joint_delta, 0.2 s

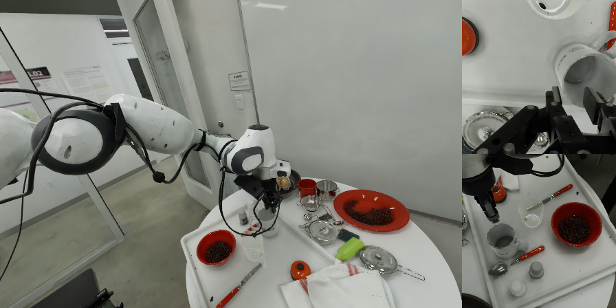R joints 2 65 -13 -66 19 130 -2, 754 -76 157, 2 3 -100, 23 97 4, 31. Camera 305 -461 666, 59 71 -39, 69 -69 -21

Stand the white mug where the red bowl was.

R504528492543481477527501
